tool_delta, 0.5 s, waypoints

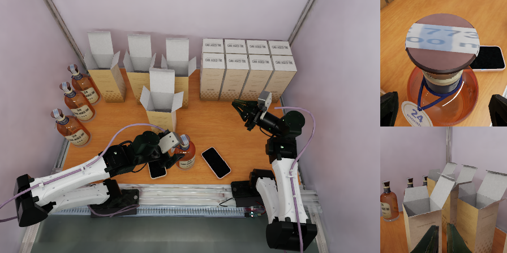R 171 583 416, -84 -10 53, 53 0 85, 7. L -38 740 317, 70 58 42, 51 0 -86, 73. Camera 945, 2 87 49, 100 -2 0

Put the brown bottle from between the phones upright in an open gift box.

R500501500500500500501 L512501543499505501499
